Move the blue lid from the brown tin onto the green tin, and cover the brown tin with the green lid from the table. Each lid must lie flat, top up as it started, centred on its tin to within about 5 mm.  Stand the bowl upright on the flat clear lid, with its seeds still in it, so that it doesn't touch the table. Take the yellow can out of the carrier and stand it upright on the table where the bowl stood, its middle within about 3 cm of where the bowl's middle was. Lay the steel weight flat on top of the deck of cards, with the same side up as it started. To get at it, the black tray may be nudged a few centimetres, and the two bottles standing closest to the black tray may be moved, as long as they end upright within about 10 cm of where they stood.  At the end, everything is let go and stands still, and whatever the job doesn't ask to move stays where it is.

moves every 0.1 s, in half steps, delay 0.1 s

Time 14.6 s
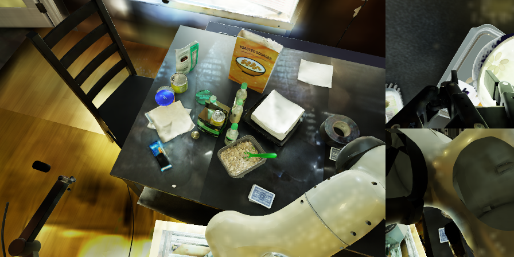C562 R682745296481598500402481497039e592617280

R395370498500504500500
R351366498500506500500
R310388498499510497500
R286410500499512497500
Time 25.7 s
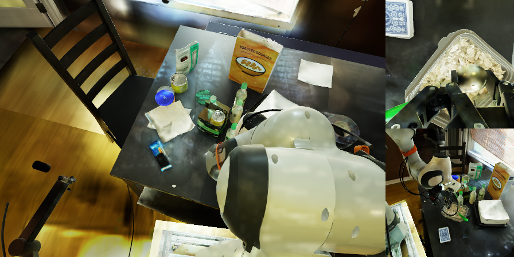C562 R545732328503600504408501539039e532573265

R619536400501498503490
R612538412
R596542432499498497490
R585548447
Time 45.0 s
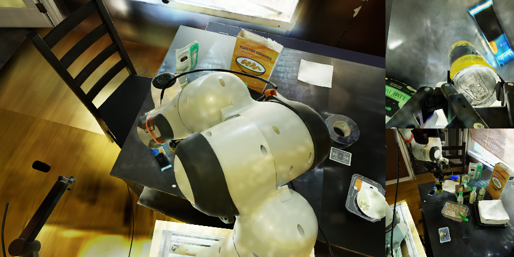C562 R477726358502600499400502502048e517581283

R492550509
R492538509
R491528511
R490520513
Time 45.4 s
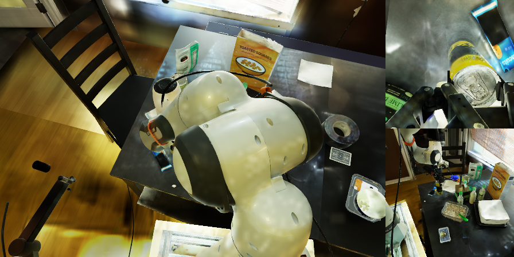C562 R478730357502600498400502502048e517582285

R490516513
R490516513
R490516513
R492516509
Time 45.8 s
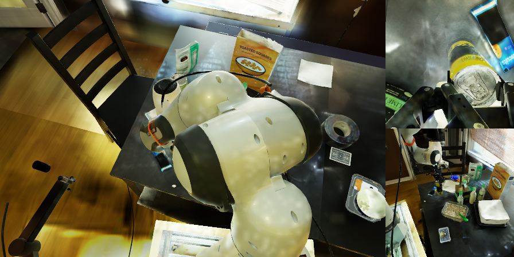C562 R477731358501600500400501502048e516582286

R494514506
R495514504
R496514502
R497514501
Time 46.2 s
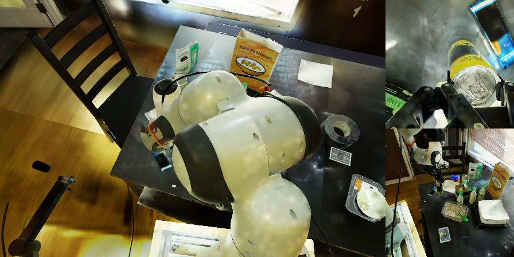C562 R477731359500600501400500502048e516583286

R497514501
R497508501
R500504500
R500504500497500501532
R500504500497500501532
R498504499497500501532
R501502498497500501524
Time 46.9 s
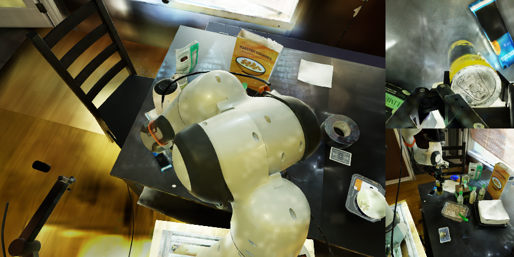C562 R477731359500600500400500502066e516583287

R501500498499500502515
R501496498499500502506
R502496497
R502496497
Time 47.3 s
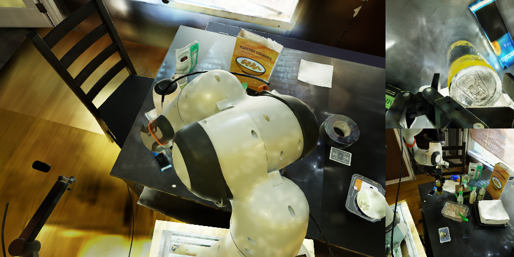C562 R477732359500600500400500503081e516583287

R502496497
R502496497
R502496497
R500496496
R500496496
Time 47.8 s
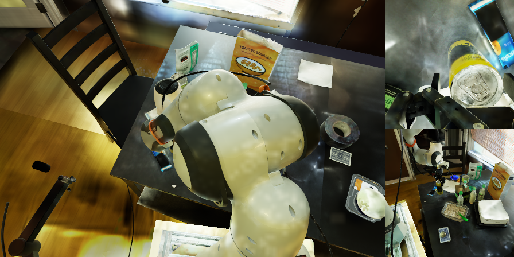C562 R477732359500600500400500503081e516583287

R499478497
R500460500
R495430525503498499500
R492408546504498498500
